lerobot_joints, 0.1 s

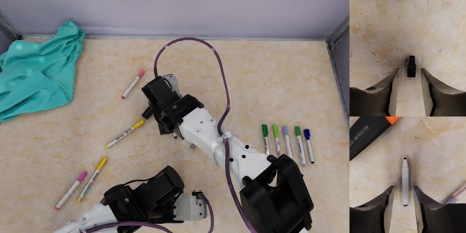R joints 38 133 108 -42 11 21, 414 -2 21, 39 10 -91, 25 -97 1, 32. L joints -54 97 55 -26 13 31, 179 18 24, 2 -42 -91, -100 -3 -1, 31. Camera 163 -17 747, 36 1 -93, 1 -100 -1
{"right_j1.pos": 38.5, "right_j2.pos": 133.0, "right_j3.pos": 107.7, "right_j4.pos": -41.9, "right_j5.pos": 11.0, "right_j6.pos": 21.0, "right_grip.pos": 36, "left_j1.pos": -54.3, "left_j2.pos": 97.2, "left_j3.pos": 54.8, "left_j4.pos": -26.0, "left_j5.pos": 12.7, "left_j6.pos": 31.4, "left_grip.pos": 36}

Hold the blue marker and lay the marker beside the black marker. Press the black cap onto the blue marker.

{"right_j1.pos": 38.2, "right_j2.pos": 133.0, "right_j3.pos": 105.3, "right_j4.pos": -40.1, "right_j5.pos": 10.8, "right_j6.pos": 20.8, "right_grip.pos": 36, "left_j1.pos": -54.3, "left_j2.pos": 99.0, "left_j3.pos": 54.1, "left_j4.pos": -24.6, "left_j5.pos": 12.7, "left_j6.pos": 30.9, "left_grip.pos": 36}
